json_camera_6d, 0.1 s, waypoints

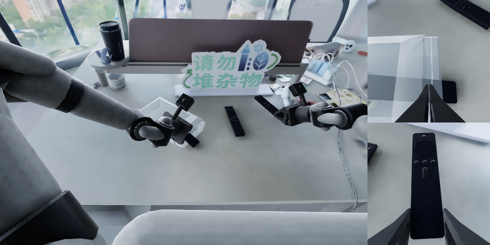R 383 -35 721, -31 -5 95, 93 -25 28, 37. L 8 19 639, 47 4 88, 77 48 -43, 1. Base. Camera 546, 2 -70 -71
{"right": {"position": [0.383, -0.035, 0.721], "rotation": [-0.219, -0.968, -0.126, 0.927, -0.246, 0.284], "gripper": 0.037}, "left": {"position": [0.008, 0.019, 0.639], "rotation": [0.437, -0.878, -0.195, 0.765, 0.477, -0.432], "gripper": 0.001}, "base": [0.000, 0.000, 0.000]}

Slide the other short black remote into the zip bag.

{"right": {"position": [0.355, -0.009, 0.693], "rotation": [-0.281, -0.947, -0.154, 0.882, -0.318, 0.348], "gripper": 0.000}, "left": {"position": [0.008, 0.018, 0.637], "rotation": [0.447, -0.873, -0.197, 0.763, 0.487, -0.425], "gripper": 0.000}, "base": [0.000, 0.000, 0.000]}
